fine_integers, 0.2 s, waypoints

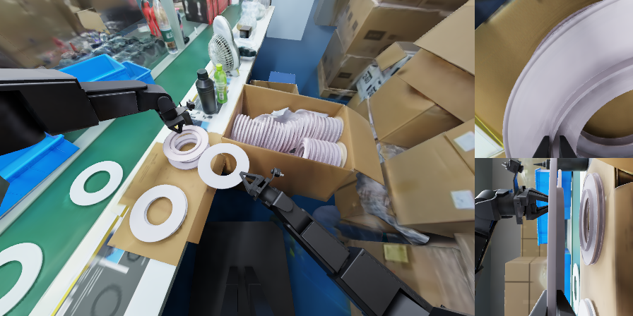R 408 4 89, 66 75 1, 0 1 -100, 4. L 622 284 89, 2 0 -100, -77 -64 -2, 6. Base. Camera 218 25 543, 50 0 -87, 0 -100 0
40841,423,8871,-14905,5582,-5616,412,62243,28358,8888,-28392,13229,-315,601,0,0,0

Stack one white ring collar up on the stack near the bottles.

40518,-636,8862,-14825,5535,-5676,0,61835,28799,5652,-28399,13186,-64,0,0,0,0
